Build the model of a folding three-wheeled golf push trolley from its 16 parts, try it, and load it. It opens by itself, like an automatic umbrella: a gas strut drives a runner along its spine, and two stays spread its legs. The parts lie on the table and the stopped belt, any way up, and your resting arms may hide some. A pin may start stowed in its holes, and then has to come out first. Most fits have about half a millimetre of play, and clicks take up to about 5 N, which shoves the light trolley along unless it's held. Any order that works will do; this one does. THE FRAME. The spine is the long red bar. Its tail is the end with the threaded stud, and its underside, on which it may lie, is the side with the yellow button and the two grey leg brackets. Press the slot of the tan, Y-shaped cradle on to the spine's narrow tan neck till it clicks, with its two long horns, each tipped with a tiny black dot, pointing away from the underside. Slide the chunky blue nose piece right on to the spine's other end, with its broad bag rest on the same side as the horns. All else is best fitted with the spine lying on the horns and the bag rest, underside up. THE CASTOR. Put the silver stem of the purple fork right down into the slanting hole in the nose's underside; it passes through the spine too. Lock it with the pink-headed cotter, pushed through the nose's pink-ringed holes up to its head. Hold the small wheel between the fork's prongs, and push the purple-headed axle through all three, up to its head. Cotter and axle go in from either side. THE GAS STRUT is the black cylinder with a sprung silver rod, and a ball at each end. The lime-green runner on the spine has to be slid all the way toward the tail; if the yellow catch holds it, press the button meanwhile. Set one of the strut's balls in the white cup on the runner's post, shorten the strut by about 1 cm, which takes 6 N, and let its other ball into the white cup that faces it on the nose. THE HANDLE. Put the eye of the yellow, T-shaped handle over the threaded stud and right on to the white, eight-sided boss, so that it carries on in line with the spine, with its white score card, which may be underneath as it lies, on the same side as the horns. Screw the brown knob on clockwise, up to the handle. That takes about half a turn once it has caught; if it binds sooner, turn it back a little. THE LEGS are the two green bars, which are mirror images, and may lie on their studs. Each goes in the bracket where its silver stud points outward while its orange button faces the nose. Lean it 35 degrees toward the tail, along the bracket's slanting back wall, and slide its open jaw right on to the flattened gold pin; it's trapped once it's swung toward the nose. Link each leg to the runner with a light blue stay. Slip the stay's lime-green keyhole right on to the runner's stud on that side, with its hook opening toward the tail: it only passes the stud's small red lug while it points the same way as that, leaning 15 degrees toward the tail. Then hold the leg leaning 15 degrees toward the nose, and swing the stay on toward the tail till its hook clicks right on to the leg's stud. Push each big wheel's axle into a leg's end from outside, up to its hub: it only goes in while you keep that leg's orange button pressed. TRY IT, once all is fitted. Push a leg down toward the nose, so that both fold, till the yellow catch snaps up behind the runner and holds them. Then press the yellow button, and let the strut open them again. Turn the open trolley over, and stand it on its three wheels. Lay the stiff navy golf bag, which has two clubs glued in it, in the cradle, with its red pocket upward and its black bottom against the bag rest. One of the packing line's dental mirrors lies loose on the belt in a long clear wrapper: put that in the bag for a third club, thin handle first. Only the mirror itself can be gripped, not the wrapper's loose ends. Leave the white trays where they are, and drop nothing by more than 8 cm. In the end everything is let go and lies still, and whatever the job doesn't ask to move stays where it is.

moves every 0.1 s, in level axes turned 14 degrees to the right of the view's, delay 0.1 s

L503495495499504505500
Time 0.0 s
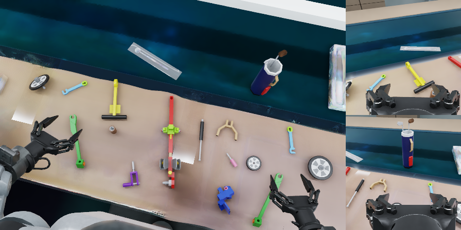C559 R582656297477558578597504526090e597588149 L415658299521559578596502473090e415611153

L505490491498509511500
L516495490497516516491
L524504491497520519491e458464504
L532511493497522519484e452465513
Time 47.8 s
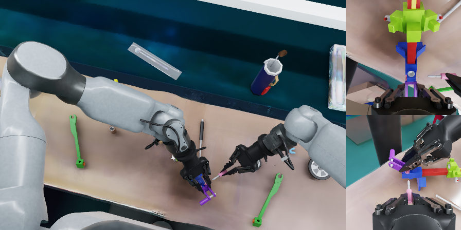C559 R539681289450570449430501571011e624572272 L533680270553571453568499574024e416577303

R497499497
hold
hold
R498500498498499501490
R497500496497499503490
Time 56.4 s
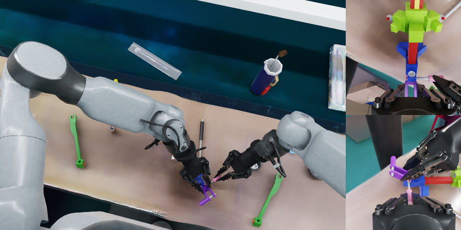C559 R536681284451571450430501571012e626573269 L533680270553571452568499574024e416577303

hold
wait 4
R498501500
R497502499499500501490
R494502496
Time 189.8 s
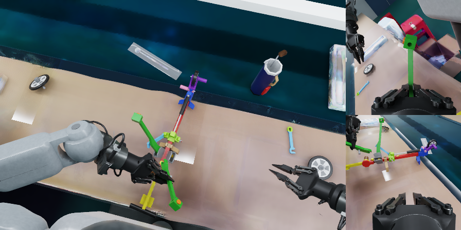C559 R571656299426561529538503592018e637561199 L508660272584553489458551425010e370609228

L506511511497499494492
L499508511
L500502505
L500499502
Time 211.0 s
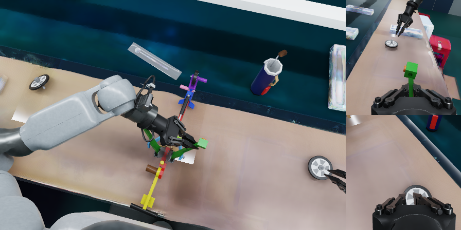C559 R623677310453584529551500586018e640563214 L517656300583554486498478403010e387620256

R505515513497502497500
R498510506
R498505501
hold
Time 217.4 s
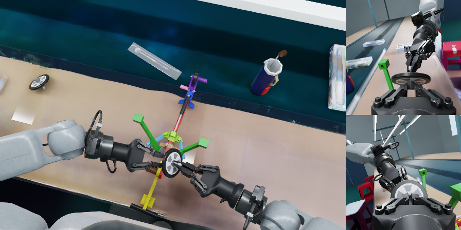C559 R501644284404512526528528592008e638576237 L501652285592538509503516401016e363591228

hold
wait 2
R500500500500500500515
R500500500500500500515
R500500500500500500513
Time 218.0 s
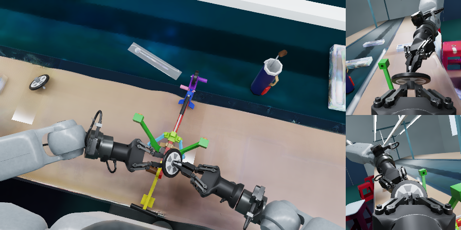C559 R501644284404512526528528592014e638576237 L501652285592538509503516401016e363592228

hold
hold
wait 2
R513498496
R525496493
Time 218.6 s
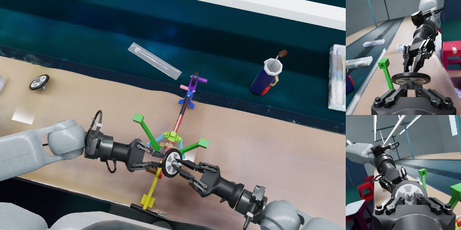C559 R501644283404512525528528592022e638575236 L501652285592538509503516401016e363592228

R530498495
R527499497
R519489500500500497500 L494489501
R512477504501500496500 L489479502
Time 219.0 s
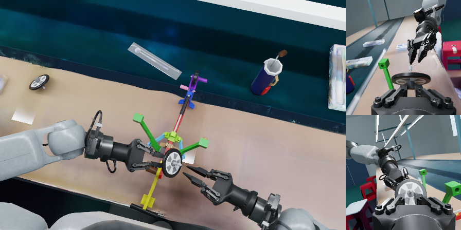C559 R510642280404513524527528592022e640570227 L501651285592538509503515401016e362590228

R490464519505497492507 L478465508502500503490
R473462529506494488507 L471456511504499504490
R457467539509492487512 L461457520509498509490
R449482542510491487508 L455463523511498514490
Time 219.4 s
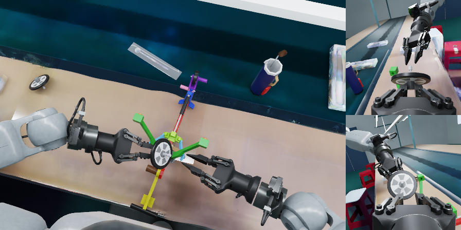C559 R506632289406527520526522594029e639568224 L491637289590541511504519402016e359574223

R444498539509490488509 L449475529513497518490
R445511536508490487505 L446487531514497520490
R451517525505491490500 L445504531513497520490e506462487
R457517517504493493500 L444516532512497520490e505472494
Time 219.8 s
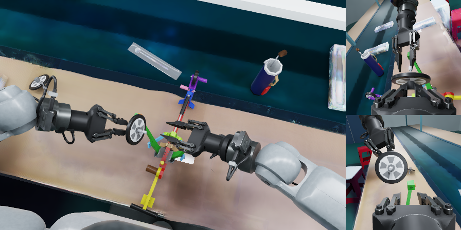C559 R487634305411543514518507598039e633575253 L469630301577559524500537407016e360555215

R469517509502496496500 L450529528510498518490
R477512504501498498500 L457535527509498517490
R489508501 L473538519505499511490
R496504498 L488535513502500506490
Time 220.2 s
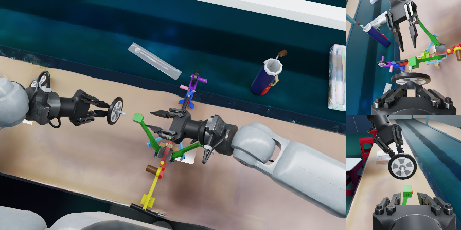C559 R475639309412547511514503599039e625579269 L450641313559573535491549413016e360551216

R500503500 L501524506
R501503500 L511511501
R501503500 L509503500
R501502500 L504500499
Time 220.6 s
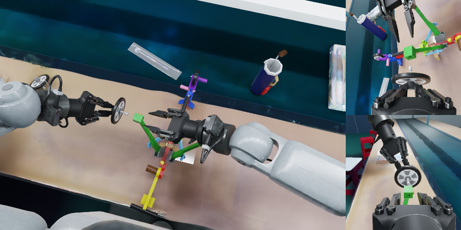C559 R475639309412547511514503599039e624579270 L450650315556574536489549414016e359560219

hold
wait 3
R494504501 L502499500
R488508501 L504498499
R490506499 L505498499
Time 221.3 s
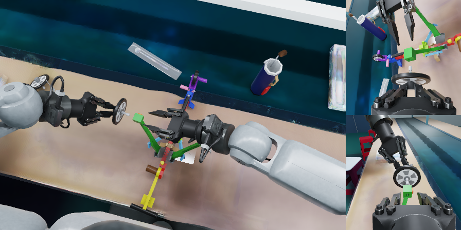C559 R474640309413548511515503599039e623580271 L451650315556575536489549414016e359561220

R491505499 L505499500
R491505502 L505499500
R490505500 L505499500
R492503500 L504499500
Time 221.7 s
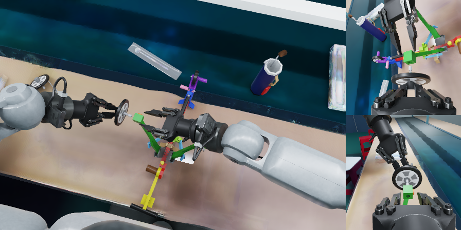C559 R470643309413548511515504599039e620582275 L453650314556575536489549414016e359562220

R493503500 L503499501
R494502501
R494502500
R494502500
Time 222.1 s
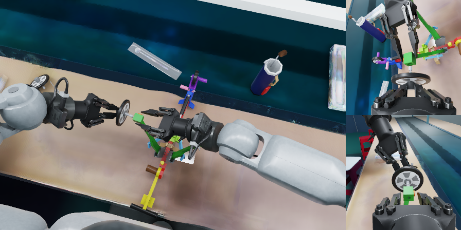C559 R468644310413548511514504599039e618583277 L453650314556575536489549414016e359563220

R494503500
R496502500
R498500500500500501476
R499499500500500501476
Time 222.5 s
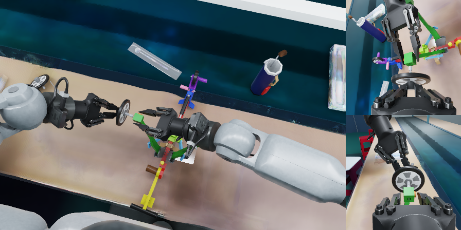C559 R466645310413548511514504599036e617584278 L454649314556575536489549414016e359564220

R500500500500500500483
R500500500501500500493
R500500500501500500493
R500500500500500500493
